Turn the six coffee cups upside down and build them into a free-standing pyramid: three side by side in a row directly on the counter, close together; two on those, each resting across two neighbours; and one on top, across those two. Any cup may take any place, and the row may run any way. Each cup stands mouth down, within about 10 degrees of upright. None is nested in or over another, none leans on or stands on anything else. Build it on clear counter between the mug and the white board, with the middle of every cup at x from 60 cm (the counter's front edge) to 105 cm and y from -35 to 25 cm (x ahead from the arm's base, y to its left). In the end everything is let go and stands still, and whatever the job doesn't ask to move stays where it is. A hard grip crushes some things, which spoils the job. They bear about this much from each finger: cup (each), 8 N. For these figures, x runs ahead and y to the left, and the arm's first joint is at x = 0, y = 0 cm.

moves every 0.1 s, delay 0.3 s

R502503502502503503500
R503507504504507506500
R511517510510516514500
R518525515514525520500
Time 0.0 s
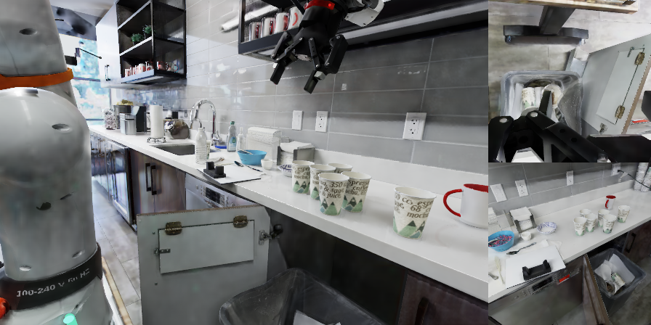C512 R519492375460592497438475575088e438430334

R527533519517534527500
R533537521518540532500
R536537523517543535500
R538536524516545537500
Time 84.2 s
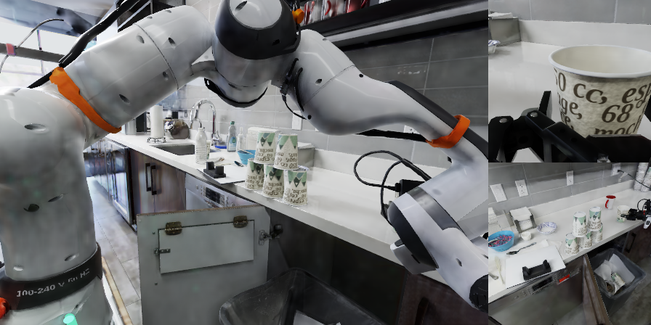C512 R608559401530503595595501470088e499479359

R497498500
R498499500
R498500500
R498500500
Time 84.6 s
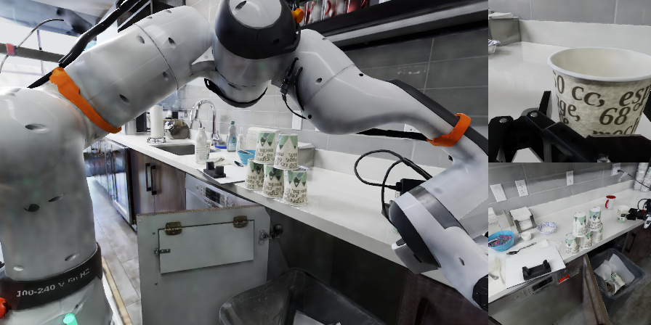C512 R608558401530503595596500470088e499479359

R498500499
R498500499
R498500499
hold
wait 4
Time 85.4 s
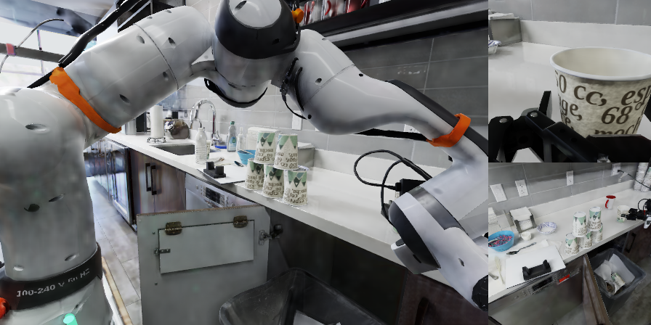C512 R608558401529503596596500471088e499479359

R500498500500500500487
R500497500500500500487
R500497500500500500490
R500498500
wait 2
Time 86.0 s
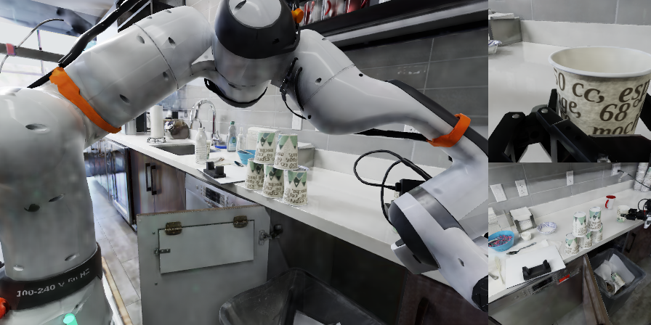C512 R608558401529503596596500471075e499479359

R495497502499499500500
R491494503498498499500
R481482509496497491500
R472472515494496483500
R461460522490495465500
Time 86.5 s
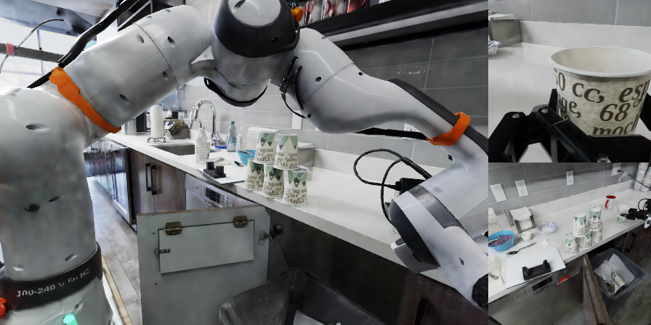C512 R608557401529503596596500471075e498478360

R453452526486495451500
R446446530483495438500
R442444531481496433500
R454458522486497449500e458451497
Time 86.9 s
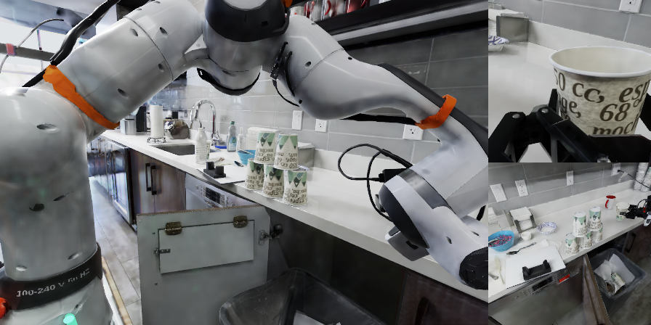C512 R602549405527502596594478474075e493472362

R451457525486498447500e454450490
R449454528485498442500
R459464522487498453500
R453458530487498448500
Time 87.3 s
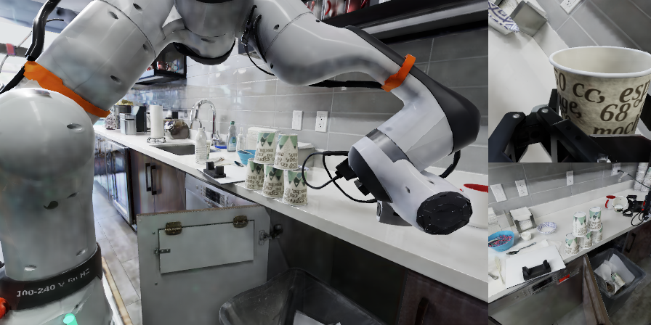C512 R586532416522500597561422486075e479456365

R449455535486498441500
R460465527488499452500
R455462534488498446500
R453460537487498440500
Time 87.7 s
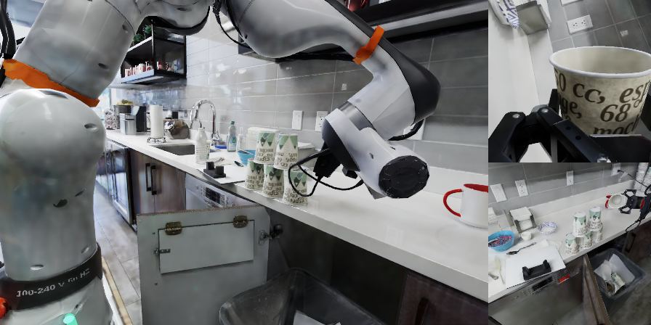C512 R575522424520499598520402495075e468446362

R463468529489499450500
R460464534489499445500
R459462536489499439500
R468469528490499450500
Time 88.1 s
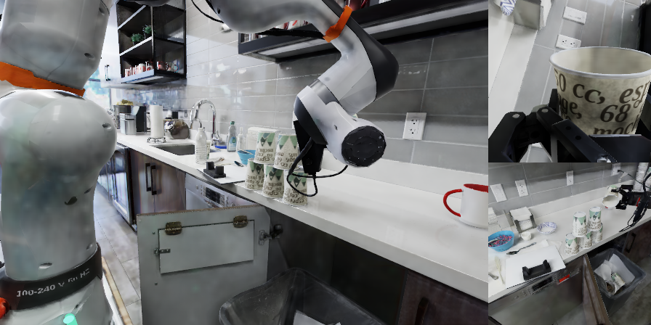C512 R561511435517498599467406504075e457438356

R464472533491500445500
R463475536491501441500
R471482529492502451500
R469488534494502456500
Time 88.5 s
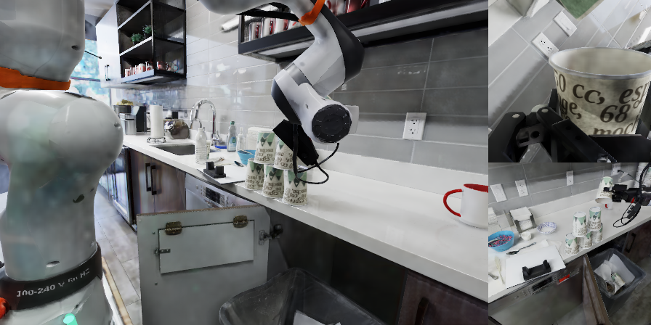C512 R549503446514497599425434509075e449434348

R466493537494502459500
R468502536496502467500
R470509535497502477500
R481510525498503486500
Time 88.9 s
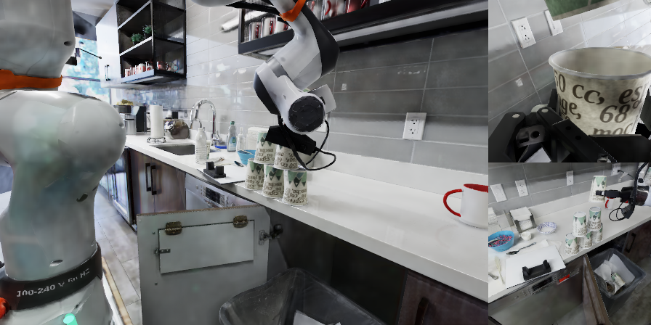C512 R537499456511497599404475510075e445432343

R491510517498503491500
R501505510498503493500
R508501507498503494500
R510499506498503495500
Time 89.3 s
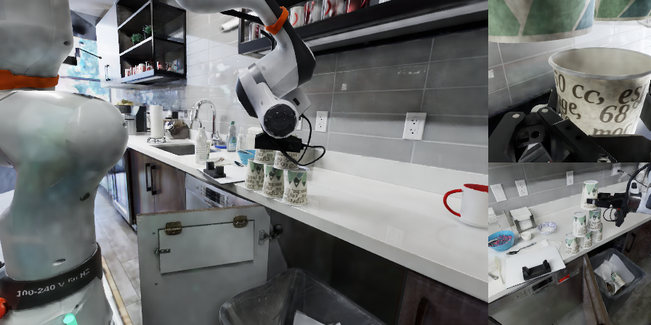C512 R526502465510496599401494510075e444432344

R511498506498503495500
R510498506498503495500
R510498506498502495500
R509497506498502496500
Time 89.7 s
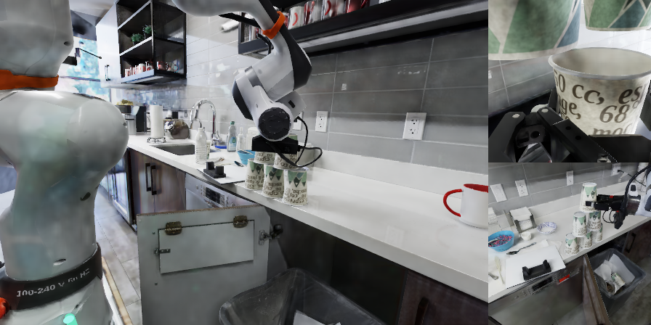C512 R524503465511496599401495510075e443432344

R508497505499501497500
R507498504
R505500503
R503502501
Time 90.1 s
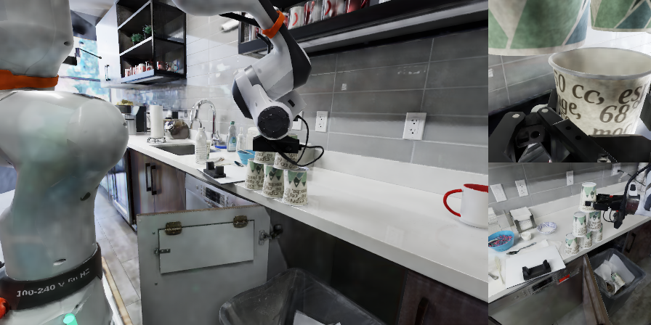C512 R525503466512496599401498512075e443432345

R502502500
hold
hold
R500498499
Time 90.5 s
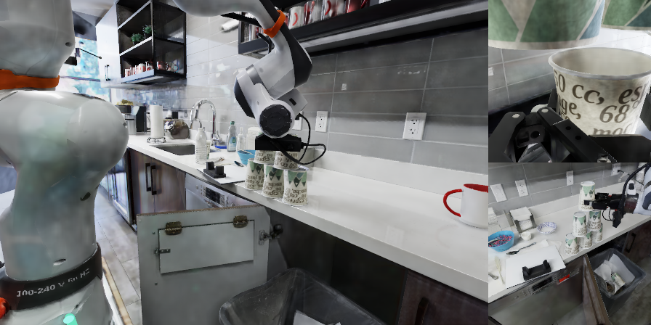C512 R527503467512497599401500512075e444432346

R499498499
R499498499
R498498499
R500502498
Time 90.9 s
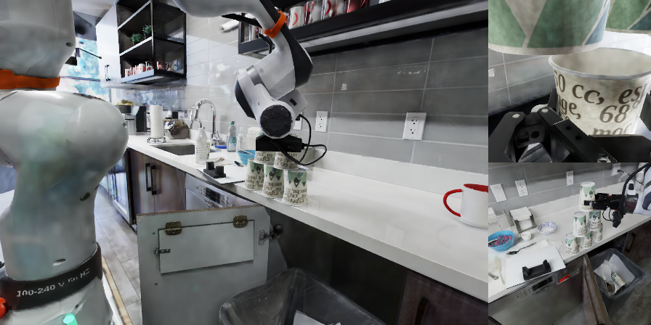C512 R527503467513497599401500513075e444432346

R501506497
R501510497
R500514498
R499514499
R498513499
R498510498
R498507498
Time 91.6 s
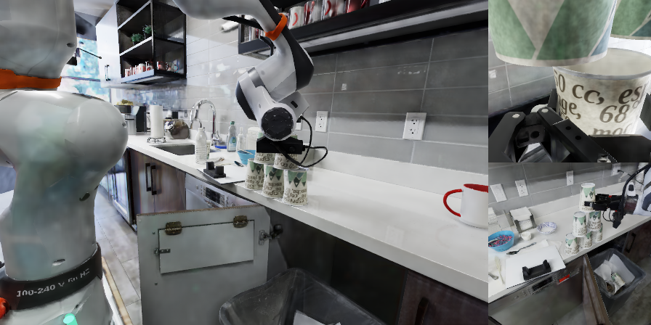C512 R528505466513497599401500513075e444432347

R498503497501500499513
R498501497501500499513
R498501497501500499510
R498501497
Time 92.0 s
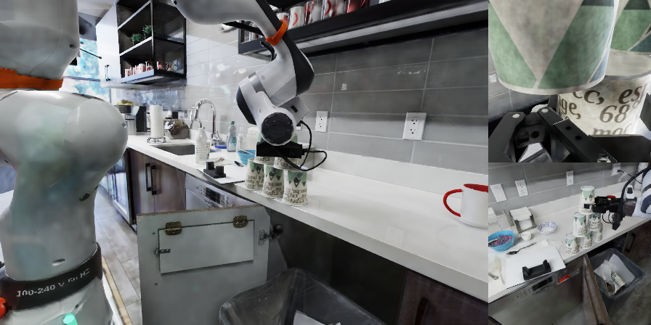C512 R528508467513498599401499513076e445433350

R497501494
R496502491500500499500
R496501483
R496498477499500500500
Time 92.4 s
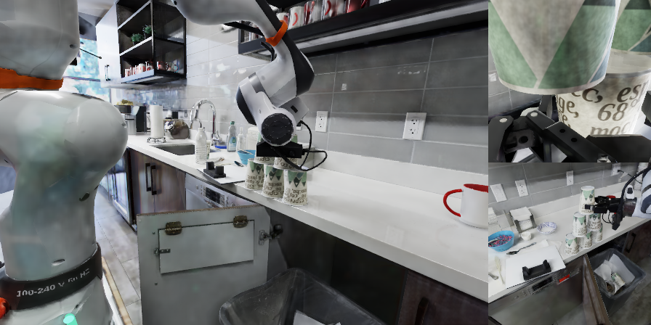C512 R528508467513497599401500513088e445433349

R493494464
R489491454
R485490443
R481489436
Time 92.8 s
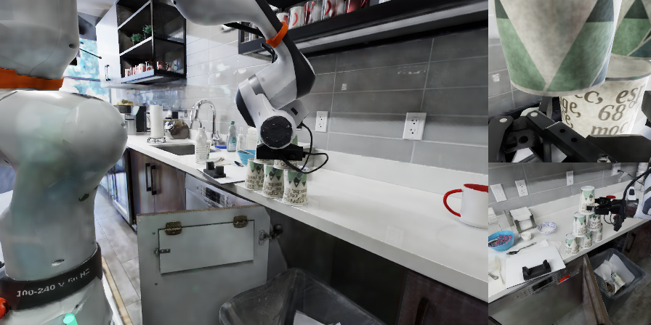C512 R528509464514498599401500514088e445432348

R479489435
R478489436501498501500
R479491445
R480493454
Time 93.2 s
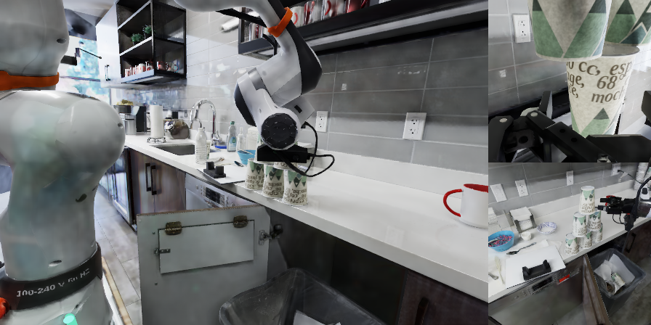C512 R528508447514498599401500514088e442431335

R482495468
R485497478500498501500
R488499487
R491500492
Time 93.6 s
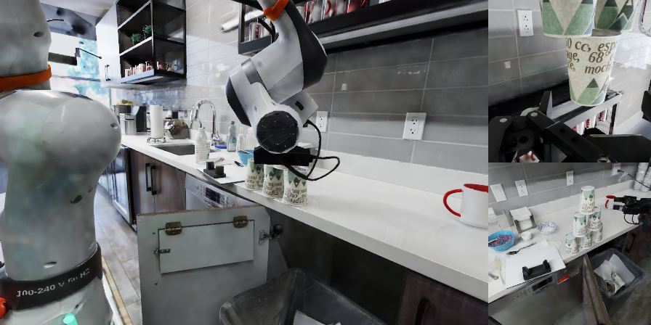C512 R525506434514497599401501514088e438431324

R493501495
R495501495e496501495
R495502495
R495502496
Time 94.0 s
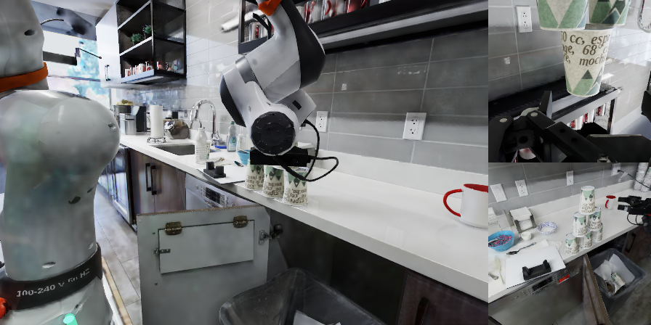C512 R523505431514495599401500514088e436431319

R495500498
R496499499
R498499500
hold
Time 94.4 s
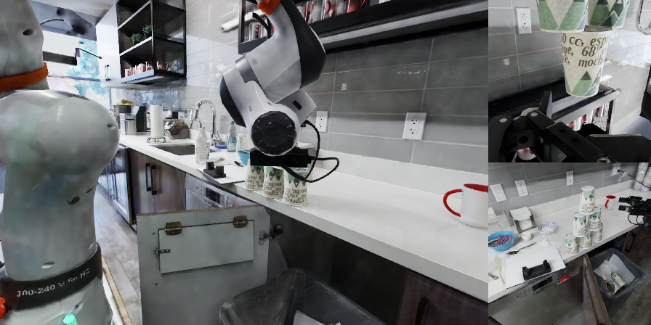C512 R523506430514496599401501514088e435431319

hold
hold
hold
hold
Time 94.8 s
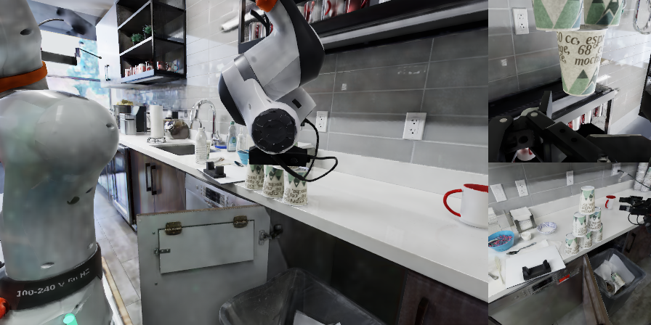C512 R522505429513497599401500513088e435431318

hold
hold
hold
hold
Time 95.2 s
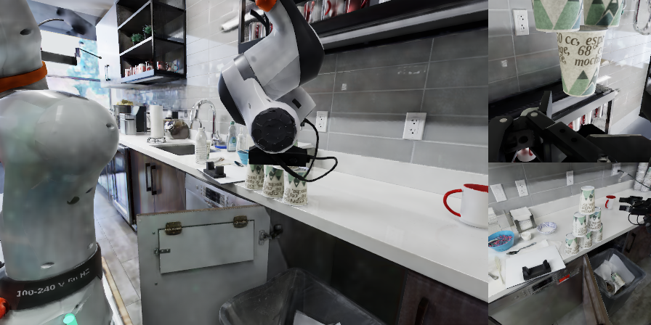C512 R522505429513497599401500513088e434431318

hold
hold
hold
hold
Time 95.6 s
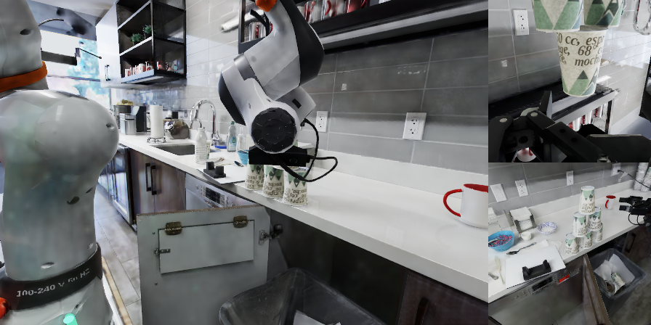C512 R522505429513497599401500513088e434431318

hold
hold
hold
hold
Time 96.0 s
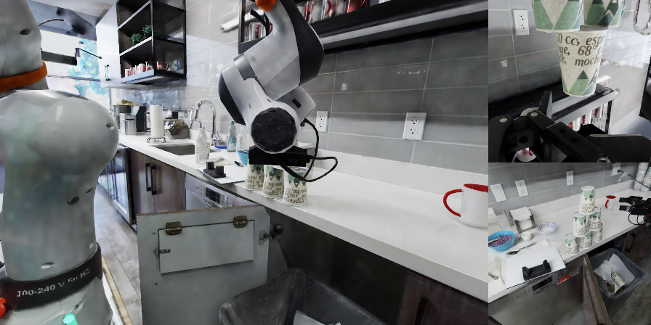C512 R522505429513497599401500513088e434431318

done
